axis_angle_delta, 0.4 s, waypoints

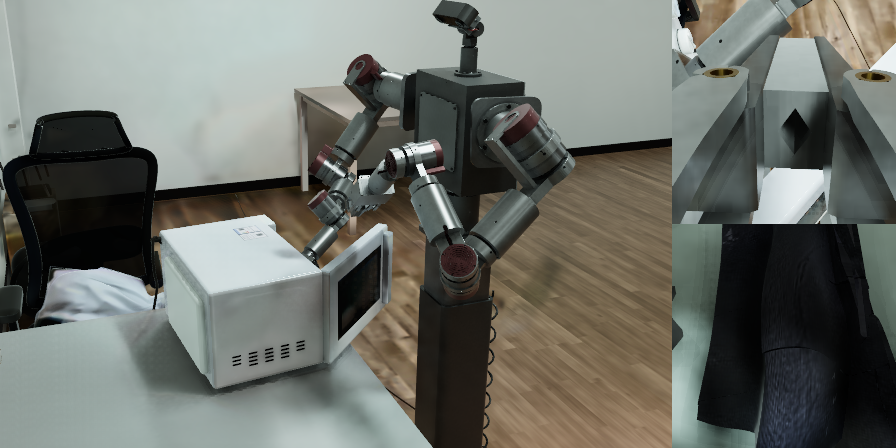R 516 1 90, 79 42 -45, 47 -88 0, 82. L 268 45 346, -7 -81 -58, -100 10 0, 0. Camera 941 1739 977, -32 -88 -34, -94 34 0

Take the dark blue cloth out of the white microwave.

right position: 0.1 0.2 -2.2; rotation: 0.80 0.58 -0.16 0.4; gripper: 7.9
left position: 0.0 0.0 0.0; rotation: -0.50 0.81 -0.29 0.3
